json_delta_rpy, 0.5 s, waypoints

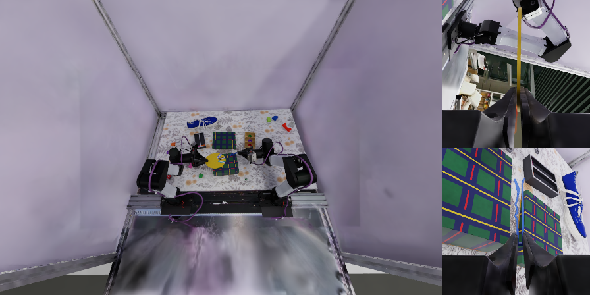R 283 -92 106, 5 99 -16, 70 8 71, 8. L 197 114 177, 10 -99 0, 31 3 95, 3. Camera -169 10 958, 50 2 -86, 0 -100 -2

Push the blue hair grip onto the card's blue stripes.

{"right": {"position": {"x": 10.9, "y": 47.9, "z": 40.4}, "rotation": {"roll": 8.0, "pitch": -20.5, "yaw": 11.0}, "grip": 0.00}, "left": {"position": {"x": 0.8, "y": -0.4, "z": -0.4}, "rotation": {"roll": 0.0, "pitch": 0.3, "yaw": 0.4}, "grip": 0.00}}
